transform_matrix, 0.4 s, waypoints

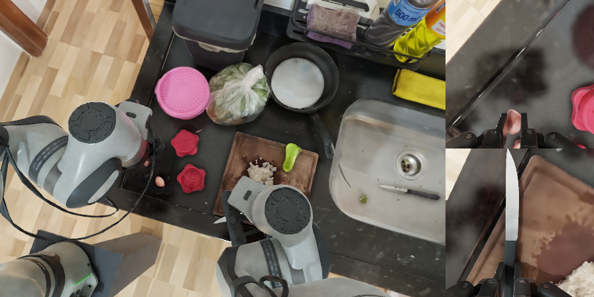R 276 -135 33, 0 0 -100, 88 47 0, 14. L 320 190 52, 0 1 -100, 69 -73 0, 17. Camera 251 -38 867, 18 5 -98, 27 -96 0
right matrix: -0.467 0.884 0.001 0.276 0.884 0.467 0.003 -0.135 0.003 0.002 -1.000 0.033; gripper: 0.014
left matrix: 0.728 0.685 0.004 0.320 0.685 -0.728 0.009 0.190 0.009 -0.004 -1.000 0.052; gripper: 0.017

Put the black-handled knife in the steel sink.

right matrix: -0.468 0.884 -0.001 0.276 0.884 0.468 0.000 -0.135 0.001 -0.001 -1.000 0.063; gripper: 0.000
left matrix: 0.835 0.550 -0.006 0.314 0.550 -0.835 0.003 0.137 -0.003 -0.006 -1.000 0.057; gripper: 0.000
